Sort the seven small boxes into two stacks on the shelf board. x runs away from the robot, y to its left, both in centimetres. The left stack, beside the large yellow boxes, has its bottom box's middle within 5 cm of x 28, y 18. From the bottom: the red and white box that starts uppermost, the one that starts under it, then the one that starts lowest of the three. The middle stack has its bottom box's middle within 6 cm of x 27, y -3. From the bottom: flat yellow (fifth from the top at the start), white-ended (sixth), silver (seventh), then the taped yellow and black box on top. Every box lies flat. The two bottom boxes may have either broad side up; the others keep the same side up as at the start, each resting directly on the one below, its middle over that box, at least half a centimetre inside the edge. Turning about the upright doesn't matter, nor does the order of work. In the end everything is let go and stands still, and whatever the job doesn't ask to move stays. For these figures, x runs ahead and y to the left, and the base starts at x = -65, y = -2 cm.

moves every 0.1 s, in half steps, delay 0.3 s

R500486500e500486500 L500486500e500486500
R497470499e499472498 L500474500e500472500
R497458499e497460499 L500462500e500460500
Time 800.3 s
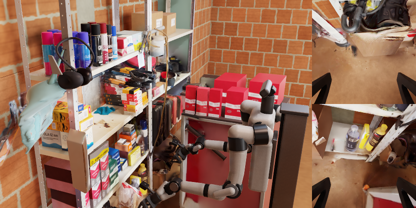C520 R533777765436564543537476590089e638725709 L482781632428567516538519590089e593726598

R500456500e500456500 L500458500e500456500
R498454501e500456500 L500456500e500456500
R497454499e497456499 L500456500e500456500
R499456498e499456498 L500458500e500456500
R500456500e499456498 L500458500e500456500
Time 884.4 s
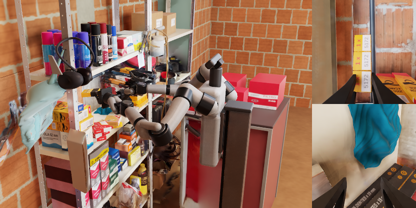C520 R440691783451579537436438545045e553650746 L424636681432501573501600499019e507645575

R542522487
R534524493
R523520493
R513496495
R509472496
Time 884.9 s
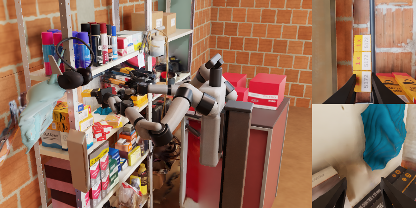C520 R442690779450579535435439545045e555650748 L424636681432501573501600499019e507645575

R511450495500502500500
R511434491505500507500
R538450472518498527500
R568478455530500546500
R593520447536500550505
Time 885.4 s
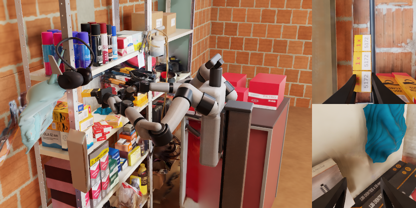C520 R446685778451580535435440546045e559649750 L424636681432501573501600499019e507645575

R601542450533502545505
R595526453535502548506
R588516447536500552500
R572560460531502544500
R556610473522506534500e545598436
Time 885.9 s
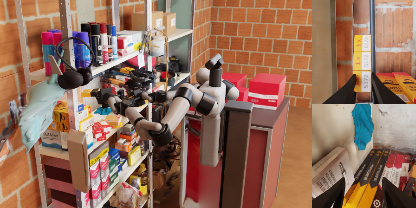C520 R461678766425540552467408523050e580659753 L424636680432501573501600499019e507645575

R528612484513504521500e523588435
R513582488505502513500
R503536497501502508500
R499506498
R499496498
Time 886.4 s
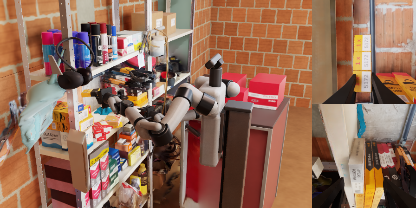C520 R475694758419503558497400501052e593677743 L424636681432501573501600499019e507645575

hold
hold
R500496500
hold
hold
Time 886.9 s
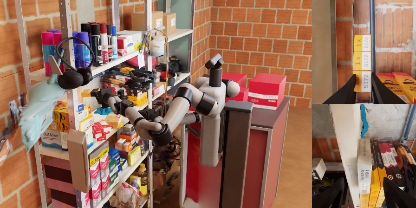C520 R475697758419501558499400500052e593681740 L424636681432501573501600499019e507645575

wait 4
R478498515
R456494531
R445490540
R444480538e460516482
R467490520498500501460e478516483
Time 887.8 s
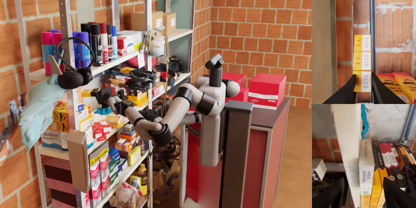C520 R474698759419501558499400500052e592681740 L424636681432501573501600499019e507645575

R488496503498500501460
R500500500 B500500500
R500500500500500500516
R499500498500500500516
R499500498500500500511
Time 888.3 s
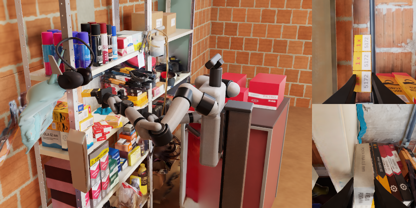C520 R465696766419499559500400499024e586683737 L424636681432501573501600499019e507645575

hold
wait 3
R501498497
R501498497500500500472
R501498497500500500472e504506494
R500498500500500500484e504506494
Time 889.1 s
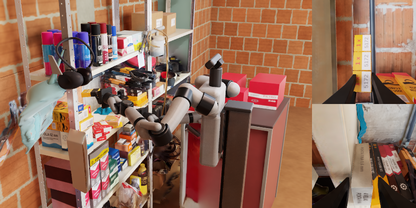C520 R465696766419499559501400499038e586684737 L424636681432501573501600499019e507645575

R500498500500500500488
R500498500499500498488
R500498500499500498488
R500474494
R500448485
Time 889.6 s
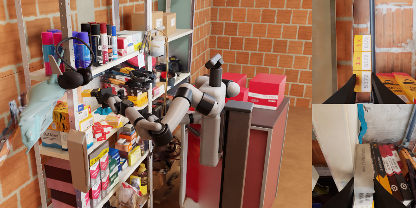C520 R466697766419499559501400499023e586684737 L424636681432501573501600499019e507645575

R498414473501498502490
R494392470504496505490
R480408439507478506490
R469440409507460506490
R460480376503446501490
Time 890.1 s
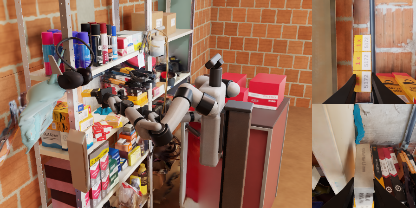C520 R465690761419504558497400503023e587682739 L424636681432501573501600499019e507645575

R458488366501442502490
R457480368502442506490
R458476375503442507490
R465482408504456505490
R475484433502470504490
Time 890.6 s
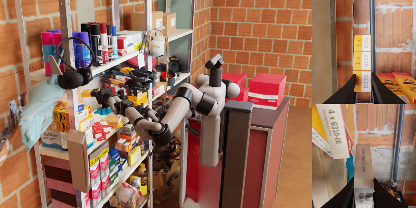C520 R457682733402503522497400503023e586677743 L424636681432501573501600499019e507645575

R486480465500484506490
R493480488500494506490
R496486500
R496486502
R496484502
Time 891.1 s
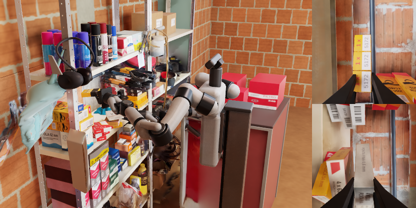C520 R452682715400502493497400501023e582675744 L424636681432501573501600499019e507645575

R497484499
R497488499
R497492499
R500494500
hold
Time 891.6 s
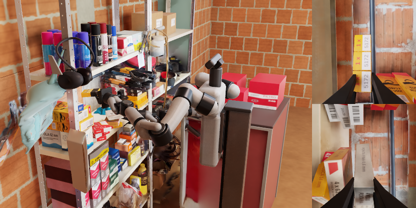C520 R451681715400501492499400500023e582675744 L424636681432501573501600499019e507645575

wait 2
R499510503
R496522502
R496530502
R499528498
R500520496499500498537
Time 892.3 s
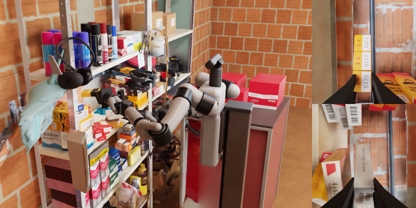C520 R451681715400500492500400500023e581675744 L424636681432501573501600499019e507645575

R500510496499500498537
R500506496499500498526
R503508497499500498507
R504510498
R504510498
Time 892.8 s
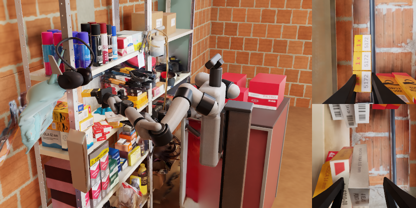C520 R450684716400499493501400500055e580676743 L424636681432501573501600499019e507645575

R502508499
R529508501
R554508504
R563504533499506498500e562490516
R558504563500514496500e561482518
R546494602500522494500
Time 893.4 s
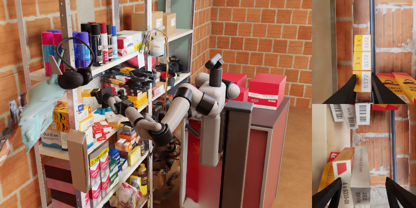C520 R453684715400499492501400501059e582676743 L424636680432501573501600499019e507645575

R539490622498526490500
R536482641501528491500 L510510520e495500509
R537482634501528493500 L518522540e491512521
R538486631501528491500 L537540576
R536486626499526492500 L547544595
